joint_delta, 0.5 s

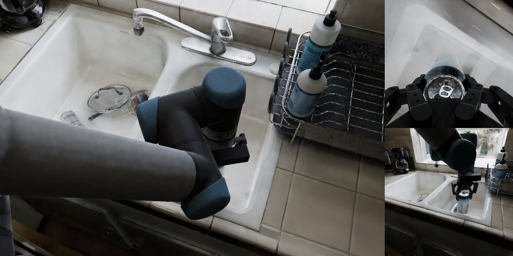R joints -229 -72 122 -139 -90 101, 417 -277 35, 0 1 -100, -50 87 1, 60. Camera 65 -348 758, 49 18 -85, 34 -94 0

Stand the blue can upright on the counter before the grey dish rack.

R502444442612500507501
